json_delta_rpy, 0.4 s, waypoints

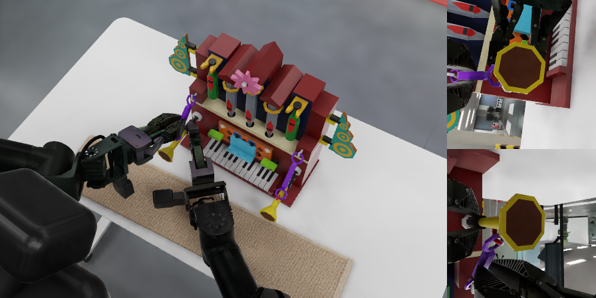R 552 92 102, 74 68 -2, 3 0 100, 18. L 526 104 165, 93 -26 -25, 21 96 -19, 12. Camera 5 -327 1204, 42 25 -87, 51 -86 0

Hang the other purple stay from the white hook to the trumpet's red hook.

{"right": {"position": {"x": 0.3, "y": 0.0, "z": -0.2}, "rotation": {"roll": 0.0, "pitch": -0.3, "yaw": 0.0}, "grip": 0.08}, "left": {"position": {"x": 0.0, "y": 0.2, "z": -1.0}, "rotation": {"roll": 0.0, "pitch": -0.3, "yaw": 0.0}, "grip": 0.00}}
